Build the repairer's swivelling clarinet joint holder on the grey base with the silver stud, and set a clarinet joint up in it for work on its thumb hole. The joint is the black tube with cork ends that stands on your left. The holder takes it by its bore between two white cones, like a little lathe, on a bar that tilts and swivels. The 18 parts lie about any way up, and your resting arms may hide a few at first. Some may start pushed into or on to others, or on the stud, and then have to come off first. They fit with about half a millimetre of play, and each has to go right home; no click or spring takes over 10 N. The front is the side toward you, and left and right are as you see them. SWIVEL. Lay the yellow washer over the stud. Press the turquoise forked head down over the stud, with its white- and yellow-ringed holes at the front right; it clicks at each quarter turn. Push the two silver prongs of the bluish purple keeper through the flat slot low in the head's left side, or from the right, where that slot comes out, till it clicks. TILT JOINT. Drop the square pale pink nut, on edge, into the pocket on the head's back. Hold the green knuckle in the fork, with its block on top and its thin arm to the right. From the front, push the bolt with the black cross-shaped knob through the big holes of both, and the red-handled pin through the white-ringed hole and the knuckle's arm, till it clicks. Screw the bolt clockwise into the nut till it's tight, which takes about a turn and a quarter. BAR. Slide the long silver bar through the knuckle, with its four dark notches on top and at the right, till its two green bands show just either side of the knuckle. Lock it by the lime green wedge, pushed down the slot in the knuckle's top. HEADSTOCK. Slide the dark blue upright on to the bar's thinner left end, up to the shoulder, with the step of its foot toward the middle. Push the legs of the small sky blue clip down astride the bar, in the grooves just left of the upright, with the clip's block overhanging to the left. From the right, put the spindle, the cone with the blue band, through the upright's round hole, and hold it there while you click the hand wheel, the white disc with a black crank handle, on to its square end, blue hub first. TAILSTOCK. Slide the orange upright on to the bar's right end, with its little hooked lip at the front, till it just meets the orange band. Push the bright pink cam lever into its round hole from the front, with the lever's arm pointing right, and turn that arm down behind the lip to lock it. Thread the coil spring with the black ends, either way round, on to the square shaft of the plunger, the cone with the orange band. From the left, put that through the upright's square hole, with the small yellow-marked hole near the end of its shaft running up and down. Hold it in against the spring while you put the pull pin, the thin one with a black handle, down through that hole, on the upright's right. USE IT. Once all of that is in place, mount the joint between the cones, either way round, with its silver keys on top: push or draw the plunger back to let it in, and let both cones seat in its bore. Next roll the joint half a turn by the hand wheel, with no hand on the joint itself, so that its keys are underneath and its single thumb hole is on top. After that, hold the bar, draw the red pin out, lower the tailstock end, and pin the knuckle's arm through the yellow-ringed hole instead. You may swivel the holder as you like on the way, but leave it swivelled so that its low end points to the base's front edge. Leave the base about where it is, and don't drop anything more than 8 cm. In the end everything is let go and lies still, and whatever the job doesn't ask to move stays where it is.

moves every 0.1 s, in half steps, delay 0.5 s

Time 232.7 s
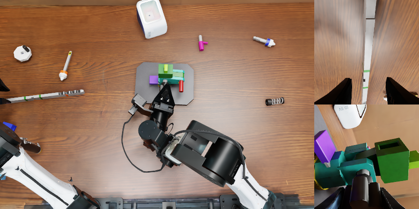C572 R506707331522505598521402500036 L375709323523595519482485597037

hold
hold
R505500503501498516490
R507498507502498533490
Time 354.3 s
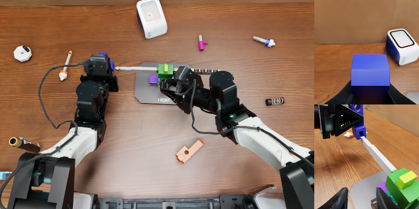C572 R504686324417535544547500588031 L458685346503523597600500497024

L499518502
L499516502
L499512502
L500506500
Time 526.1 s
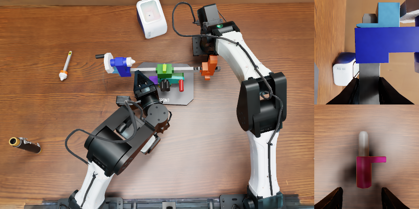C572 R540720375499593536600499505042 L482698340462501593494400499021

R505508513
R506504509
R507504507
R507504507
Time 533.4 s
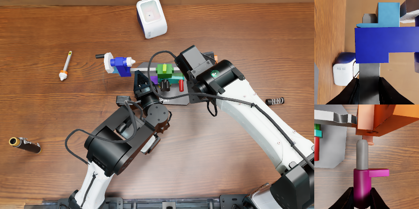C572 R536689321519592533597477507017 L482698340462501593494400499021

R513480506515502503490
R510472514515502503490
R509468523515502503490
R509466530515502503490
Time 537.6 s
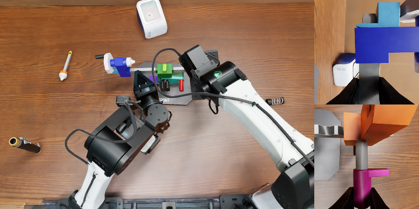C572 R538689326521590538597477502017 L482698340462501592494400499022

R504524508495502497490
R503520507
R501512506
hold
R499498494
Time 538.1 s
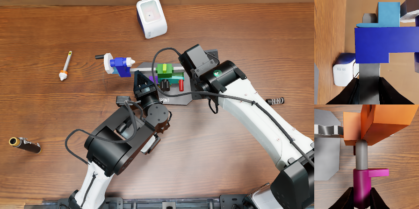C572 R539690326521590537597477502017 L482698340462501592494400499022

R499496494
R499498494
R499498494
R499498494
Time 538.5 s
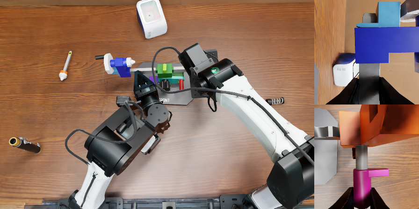C572 R539693328522591536597476501017 L482698340461501592494400499021

R499498494
R501498496
R501498496
R501498496
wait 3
R501498503500496500490
R501498506500492500490 L501502503
R500498507500492500490
R497498508
R497498512
R497498515
R496498519
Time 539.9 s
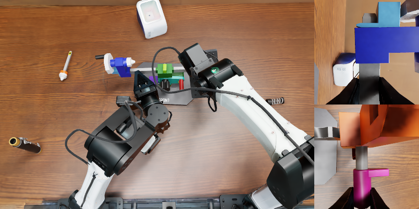C572 R539693327523591535597475502017 L482698340462501592494400499021

R495498525
R495500525
R494502530
R493502532
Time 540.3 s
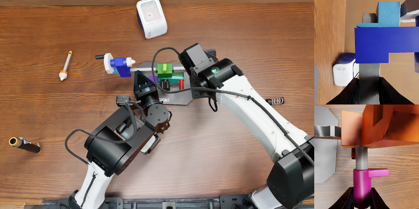C572 R539693328523591535596474505017 L482698340462501592494400499021

R494502530
R494500527 L507502500500502500490
R495498525503502502490 L514502500500506500490
R496496527506502502490 L519502501500508500490
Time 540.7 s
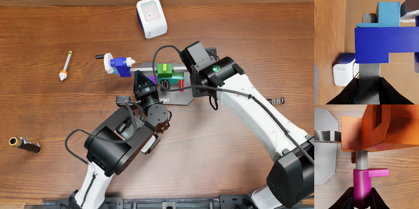C572 R540692329522591536596474506017 L482698340462501592494400499021

R496494527508504503490 L524504500500510500490
R498492528508504503490 L530504499500514500490
R498492528508504503490 L530504499500514500490
R498492528508502503490 L529504500500514500490
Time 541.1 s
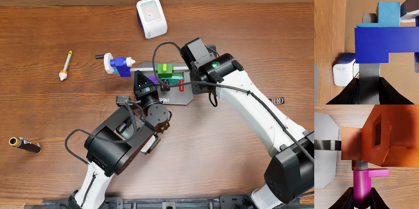C572 R539692331522591536596474506017 L482698340462501592494400499021

R498492528509502501490 L526504501499512502490
R498492528509504501490 L526504501500512500490
R498492528508504503490 L526504501500512500490
R498492528508504503490 L526504501499512502490
R499492523509502501490 L524504500499512502490
R499492516507502500490 L526504501499512502490
R499492512 L526504501499512502490
R499492512 L524504500499512502490
R499494509503500509490 L516502501500508500490
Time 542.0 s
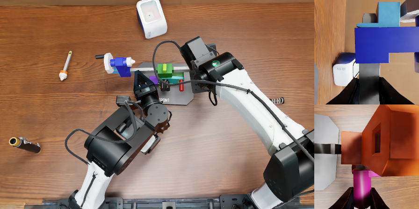C572 R539692332522591536597475505017 L482698340462501592494400499021

R500496507502500518490 L508502503500504500490
R499496504501500523490 L502502501500500500490
R499498497500498524490 L497502501500498500490
R498498492499498519490
R496498488500496529490
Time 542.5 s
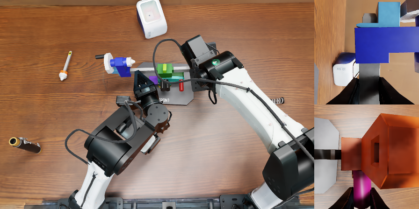C572 R539692333521591536597475505017 L482698340462501592494400499021

R496498488499496540490
R495498487498496549490
R493498485498496552490
R493498485497496554490
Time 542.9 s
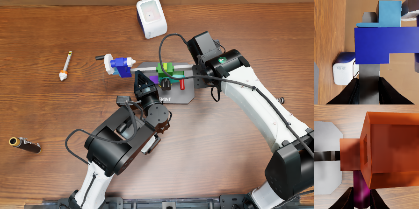C572 R539692335514592537599484504017 L483698340462501593494400499021

R491498484497494554490
R491498484496494555490
R492496483496494555490
R491496482496494555490
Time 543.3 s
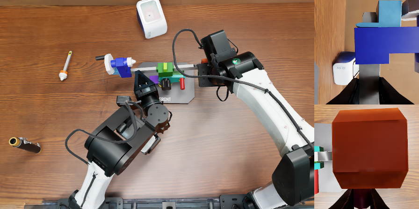C572 R539693335496593537600502504017 L483698340463501593494400499021

R491496482496494555490
R491496482496494555490
R491496482498494557490 L496500499
R489496480498494557490 L496500499
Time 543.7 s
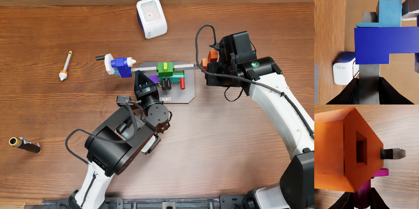C572 R539692336469588536595532504017 L483698340463501593494400499021

R489496478495494557490 L496500499
R489494478494494559490 L496500499
R490494479491494562490 L496500499
R490494479491494562490 L496500499
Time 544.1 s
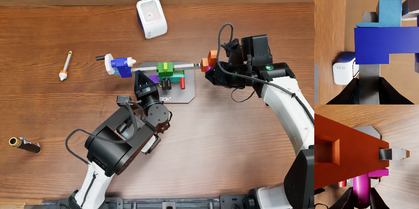C572 R539692336450579535585552505017 L483698340463501593494400499021

R491494477490492561490 L496500499
R490494476489492563490 L496500499
R491494474489492563490 L494500498
R490494472486490563490 L494500498
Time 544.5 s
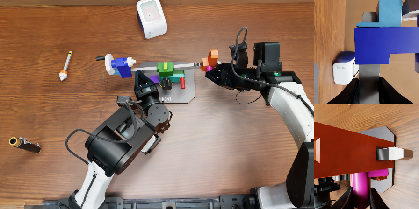C572 R539692336432564536570571506017 L483698341463501593494400499021

R490494469484490562490 L494500498
R491494467483488546490 L491500499
R490496462477488530490 L492500497
R490496462482488519490 L494500498
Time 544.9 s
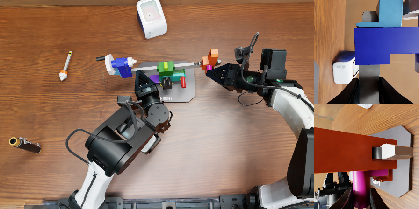C572 R539692337417543537549587507017 L483698341463501593494400499021

R488500460487486515490 L494500498
R489502459491486513490 L494500498
R489502459492486512490 L494500498
R488502460492486512490 L494500498
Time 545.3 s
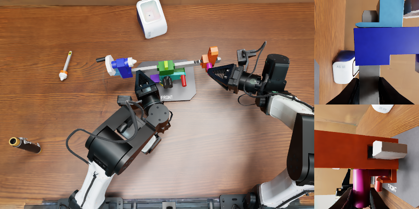C572 R539692339410523538527596508017 L483698341463501593494400499021

R487500467493488510490 L496500499
R487500469494488508490 L494500498
R489498478495490507490 L495500497
R490498483497492505490 L498500496
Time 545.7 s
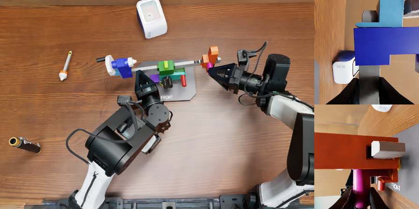C572 R540691339410521538525597504017 L483698341463501593494400499021

R493498485498494503490 L498500496
R495500489 L498500496
R494500491 L497500498
R495500494 L498500496
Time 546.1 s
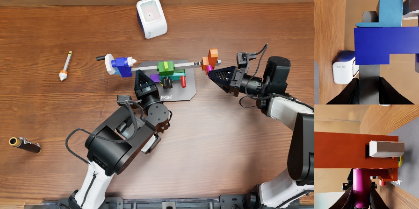C572 R540691336408519535522597504017 L483698341463501593494400499021

R495500494 L498500496
R496500495 L497500498
R496500495 L497500498
R495498497
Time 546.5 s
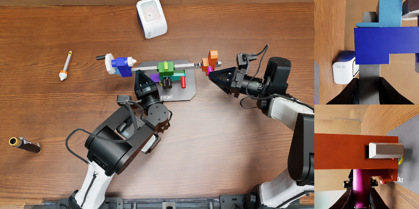C572 R540691335408518534521598503017 L483698341463501593494400499021

R495498497
R495500497
R495500497
R495500497
R495500497
R495500497
R489498488498494503490 L490502493499494502490
R482498480498490506490 L484506491499492502490
R478496473498488506490 L481506485499490502490
R475496466497488508490 L479506478498490503490
R473496465497488508490 L475508476496490502490
R472496466495488507490 L474506475496488502490
R473494472495486507490 L476506479496488502490
R473494476495486507490 L476506481496486502490
R479494485499490504490 L481506485499490502490
R482496490499492504490 L486504488499492502490
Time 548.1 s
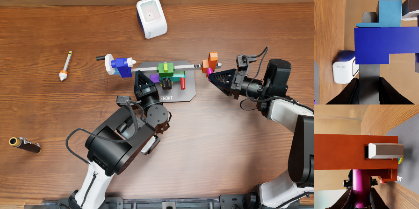C572 R539691334408518534521598504017 L483698340464501593494400498021

R487498494499494502490 L490504490499494502490
R491498499500498500490 L496502492
R495498504501500498490 L499502494500498500490
R495498504 L499502494
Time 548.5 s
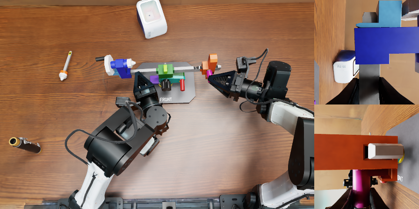C572 R539691332408518534520598503017 L483698339464501593494400499022

R494498505 L499502494
R494498505 L499502494
R494498505 L499502494
R494498505 L499502494
R494498505 L499502494
R494498505 L499502494
R497498505 L499502494
R497498505 L499502494
R498498503 L499502497
R498500499500500500490 L500500500500500500490
R498500499500500500522 L500500500500500500522
R498500499500500500522 L500500500500500500522
R499500502500502500517 L500500500500500500518
R514502519503510495500 L514500505500508500500
R517504524503514492500 L517498507500510500500
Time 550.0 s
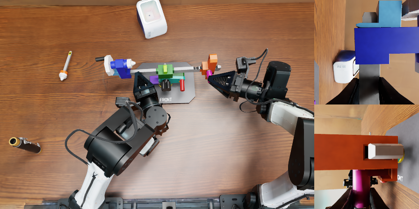C572 R539692332408518534520598503017 L482698339464501593494400499021

R518506527503514492500 L517498507500512500500
R518506527503514492500 L515500506500510500500
R516506523503512492500 L514500505500508500500
R514506519502510494500 L509498501
